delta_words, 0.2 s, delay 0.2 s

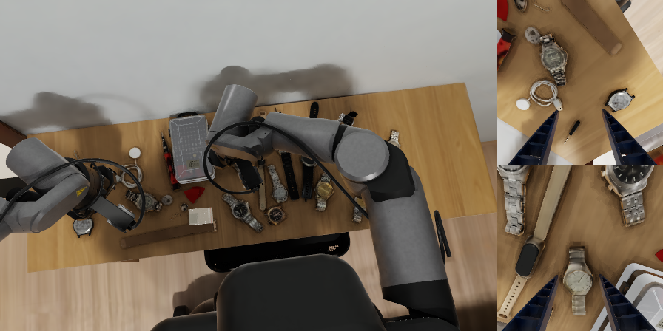R -37 1010 254, 0 100 0, -87 0 -49, 53. L -331 936 139, 0 100 1, -56 0 -83, 59. Camera 1031, 0 97 22, 100 0 0

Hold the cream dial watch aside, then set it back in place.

R left 1 down 6 tipaway 0 close 24 L right 0 open 1
